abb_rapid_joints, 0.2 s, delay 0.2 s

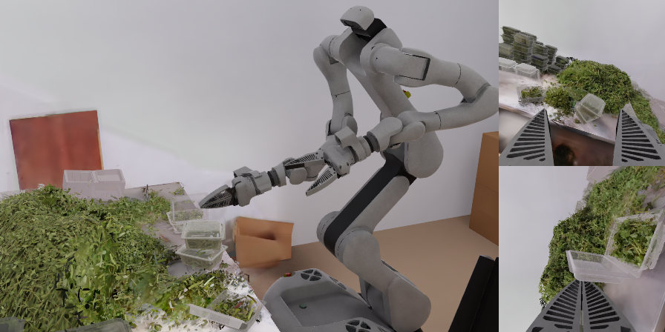R joints -63 13 -34 -85 61 32 -12, 581 25 124, 97 0 -23, -23 -24 -94, 0. L joints 128 7 -11 -162 -33 13 8, 347 258 268, 94 0 -34, 11 -94 31, 119. Camera 1027 1683 884, -32 -88 -34, -94 35 0
T_ROB_R: MoveAbsJ [-63.0,12.9,-33.8,-84.7,61.2,32.0,-11.9], vmax, fine, tool0;
T_ROB_R: g_MoveTo 0.0;
T_ROB_L: MoveAbsJ [128.1,7.5,-10.9,-162.5,-33.1,12.6,8.5], vmax, fine, tool0;
T_ROB_L: g_MoveTo 119.0;

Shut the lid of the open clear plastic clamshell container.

T_ROB_R: MoveAbsJ [-62.4,9.9,-32.1,-98.9,72.7,29.4,-25.9], vmax, fine, tool0;
